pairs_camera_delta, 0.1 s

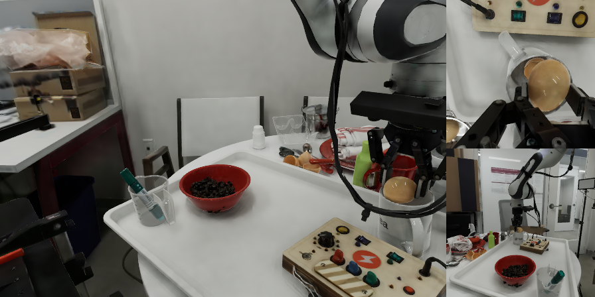R 311 67 533, 5 93 37, -64 -25 72, 45. Camera 403, -6 -92 -39

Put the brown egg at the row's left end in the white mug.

position x=+4 y=-2 z=+0 rotation rx=+0.9 ry=-0.9 rz=-0.8 grip=+13
